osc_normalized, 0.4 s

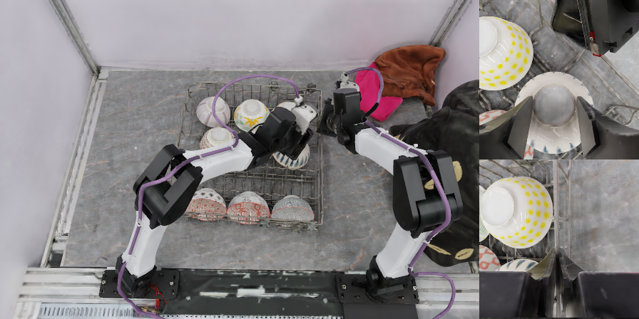R 463 -191 92, 75 13 -65, -8 -96 -28, 5. L 398 -113 99, 58 -61 -54, -73 -68 -1, 50. Camera -143 26 978, 48 2 -88, 2 -100 -2

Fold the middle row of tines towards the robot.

[0.000, -0.001, -0.002, -0.002, -0.002, 0.001, 1.00, -0.002, 0.000, 0.002, -0.008, -0.002, -0.003, -0.72]
